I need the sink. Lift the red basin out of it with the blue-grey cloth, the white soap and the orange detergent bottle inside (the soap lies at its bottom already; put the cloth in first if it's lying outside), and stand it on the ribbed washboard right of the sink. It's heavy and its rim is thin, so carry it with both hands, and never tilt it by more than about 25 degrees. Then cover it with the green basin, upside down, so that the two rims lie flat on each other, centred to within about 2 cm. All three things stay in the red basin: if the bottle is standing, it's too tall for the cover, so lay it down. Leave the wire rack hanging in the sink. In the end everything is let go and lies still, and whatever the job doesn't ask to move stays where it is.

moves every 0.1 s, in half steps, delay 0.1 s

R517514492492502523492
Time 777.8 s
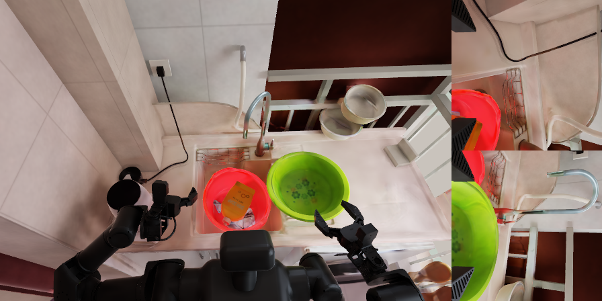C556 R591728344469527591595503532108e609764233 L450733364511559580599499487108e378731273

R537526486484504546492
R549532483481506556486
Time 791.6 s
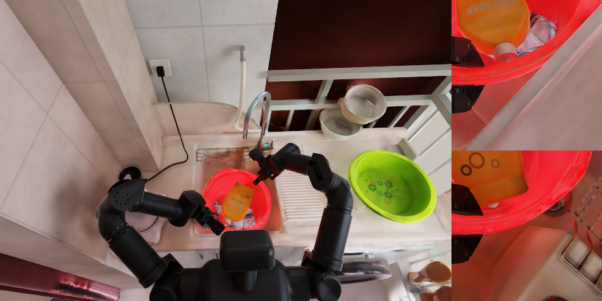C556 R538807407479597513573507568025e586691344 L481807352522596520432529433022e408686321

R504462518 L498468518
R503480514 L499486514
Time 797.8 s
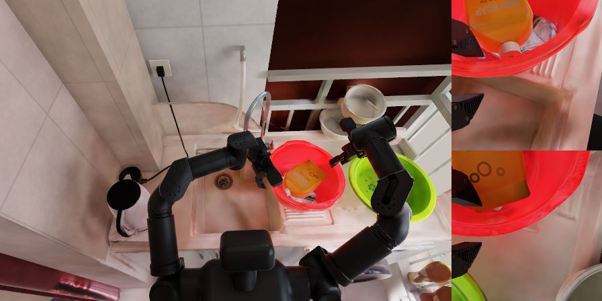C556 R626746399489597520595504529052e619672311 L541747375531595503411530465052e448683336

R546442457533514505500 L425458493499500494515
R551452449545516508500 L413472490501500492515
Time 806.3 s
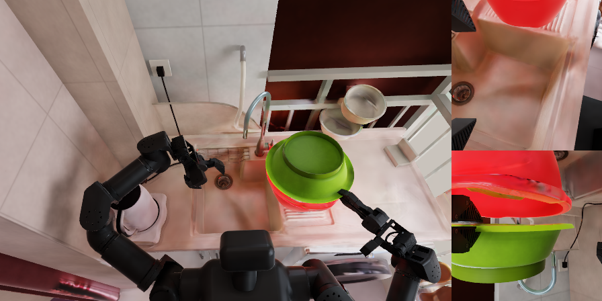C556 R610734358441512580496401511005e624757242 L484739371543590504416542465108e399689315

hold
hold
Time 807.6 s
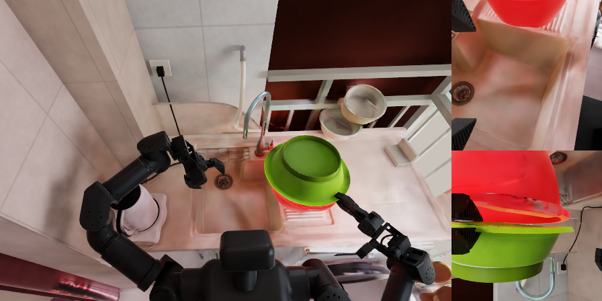C556 R609740357441511580496401511017e621760242 L484739371543590504416542465108e399689315

R502500500498500500505
hold
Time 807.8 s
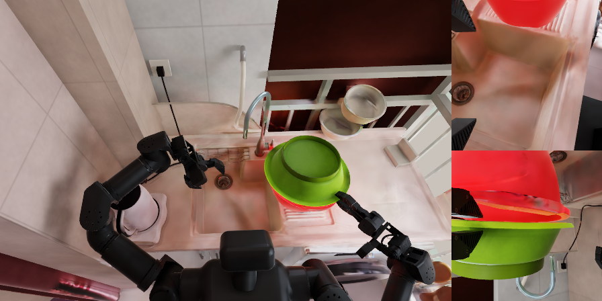C556 R609740357441511580496401511020e621760242 L484739371543590504416542465108e399689315

hold
hold
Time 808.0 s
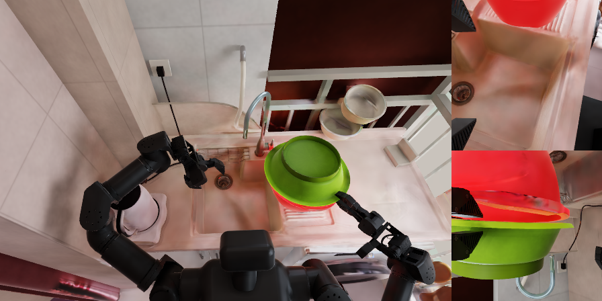C556 R609740357441511580496401511020e621760242 L484739371543590504416542465108e399689315

hold
hold
hold
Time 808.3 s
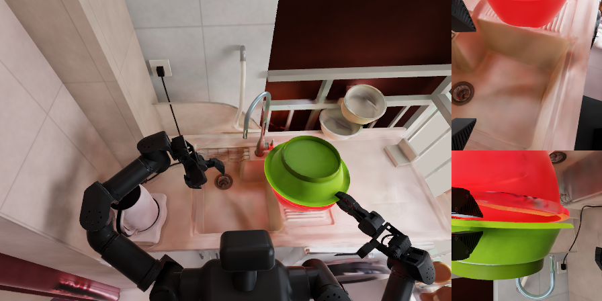C556 R609740357441512580496401512020e621760242 L484739371543590504416542465108e399689315

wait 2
R507504491
R512508483
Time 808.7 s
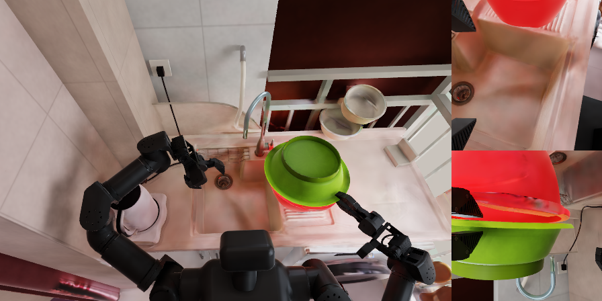C556 R610741356441512580496401512020e621759242 L484739371543590504416542465108e399689315

R518510478
R522510476
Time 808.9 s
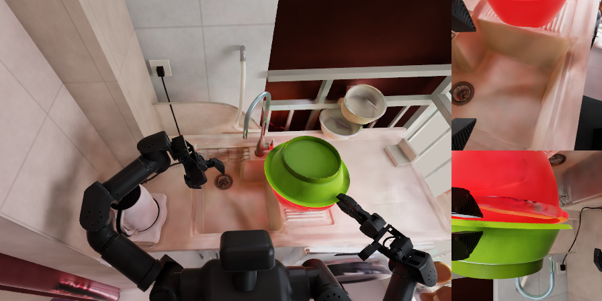C556 R611742354441512580496401512020e621759241 L484739371543590504416542465108e399689315

R527508467500502500517
R530504461500502500517
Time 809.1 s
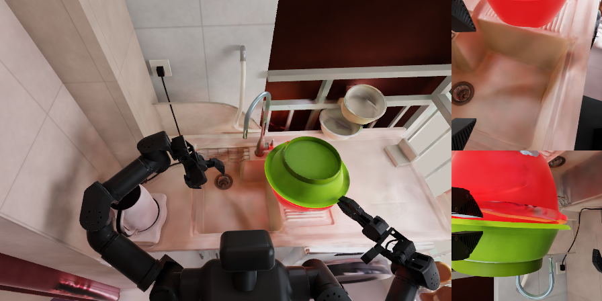C556 R614742351441511580496401511023e621758240 L484739371543590504416542465108e399689315

R536502456498500500534
R540498452498500500527
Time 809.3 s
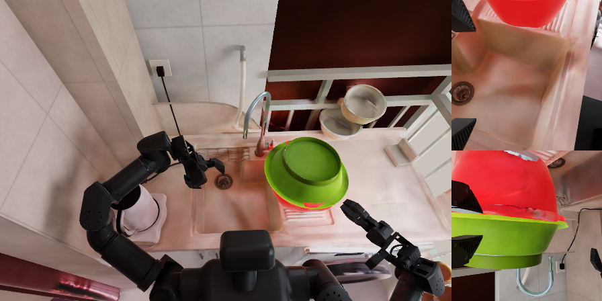C556 R618741345440511580496401511045e622755237 L484739371543590504416542465108e399689315

R541496450498502498540
R541494448498502498529
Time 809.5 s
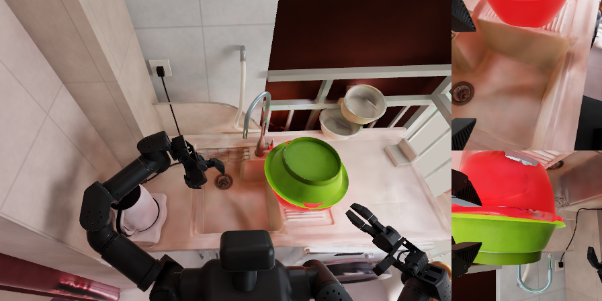C556 R621741341441511580496401511061e622753236 L484739371543590504416542465108e399689315

R525498471498500500519
R509504493498500500508
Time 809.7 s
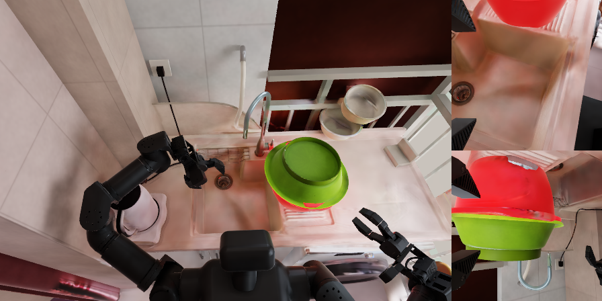C556 R624740337441511580496401511078e623750234 L484739371543590504416542465108e399689315

R498504500
R498504500
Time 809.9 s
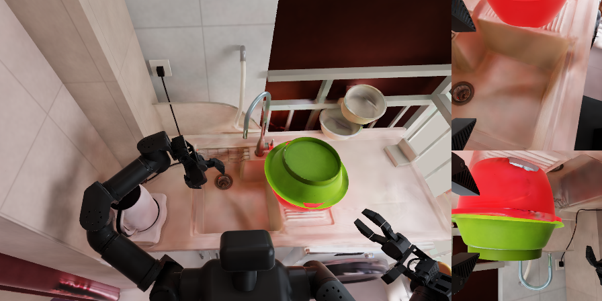C556 R624740337441511580496401511080e623750234 L484739371543590504416542465108e399689315

R498504500
R498504500
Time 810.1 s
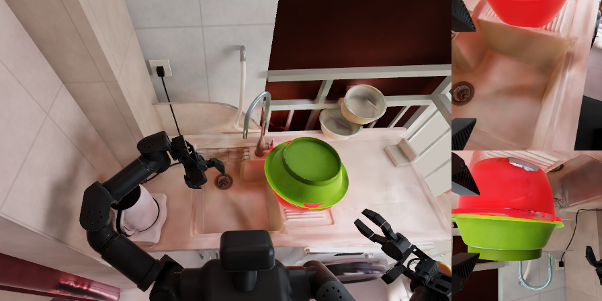C556 R624740337441511580496401511080e623750234 L484739371543590504416542465108e399689315

hold
hold
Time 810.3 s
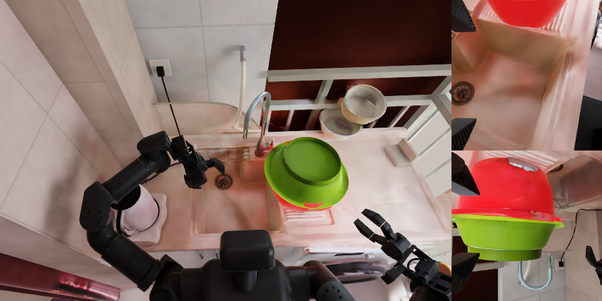C556 R624740337441511580496401511080e623750234 L484739371543590504416542465108e399689315

hold
hold
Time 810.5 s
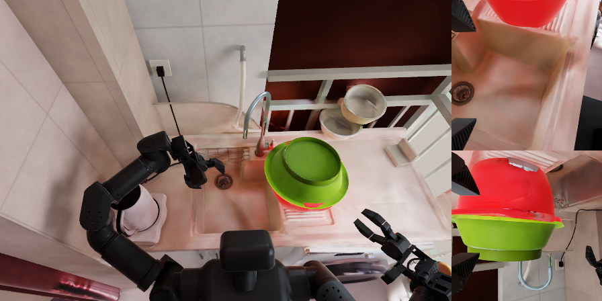C556 R624740337441511580496401511080e623750234 L484739371543590504416542465108e399689315

hold
hold
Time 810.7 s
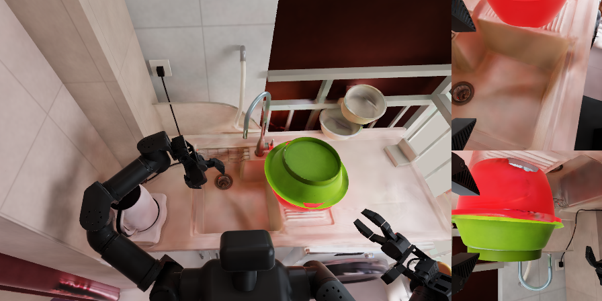C556 R624740337441511580496401511080e623750234 L484739371543590504416542465108e399689315

hold
hold
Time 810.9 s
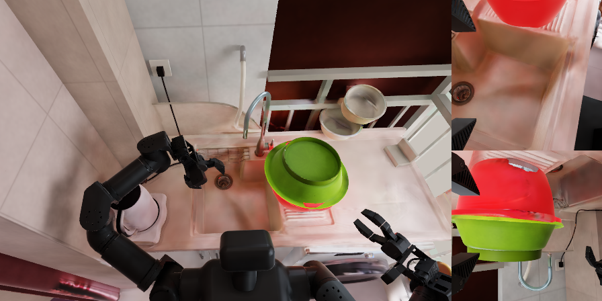C556 R624740337441511580496401511080e623750234 L484739371543590504416542465108e399689315

hold
hold
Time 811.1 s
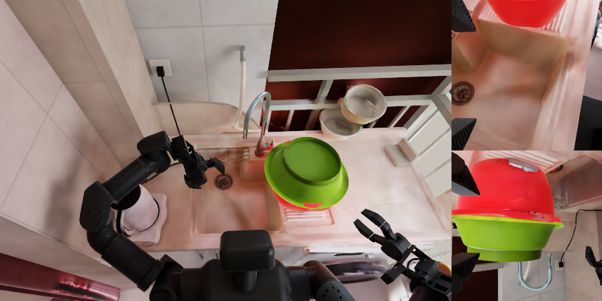C556 R624740337441511580496401511080e623750234 L484739371543590504416542465108e399689315

done
